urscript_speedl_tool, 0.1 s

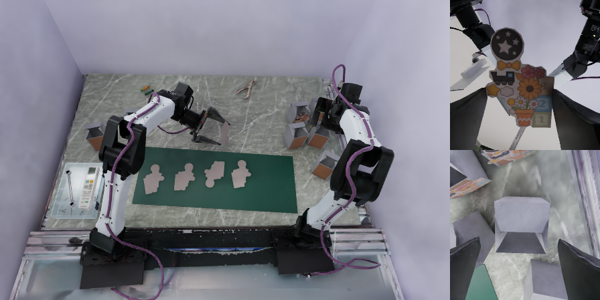R 432 828 576, 17 82 54, 95 1 -31, 87. L 35 780 499, 90 35 -27, 40 -38 83, 73. Camera 952, 5 87 49, 100 -6 0

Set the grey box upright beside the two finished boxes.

speedl(in_tool([-0.013, 0.001, 0.026, 0.00, 0.00, 0.00]), a=5) # right
rq_move(2) # right
speedl(in_tool([0.000, 0.000, 0.000, 0.00, 0.00, 0.00]), a=5) # left
rq_move(60) # left
